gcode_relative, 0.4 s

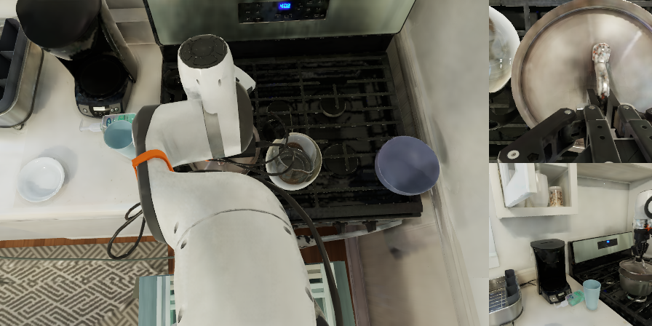R 407 37 245, 1 -1 -100, -2 100 -1, 13. Camera 102 -12 971, 32 -1 -95, -3 -100 0

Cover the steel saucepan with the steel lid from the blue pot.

G91 G1 X0.0 Y-0.3 Z-22.6 A-0.2 B0.3 C-0.4 S0.1
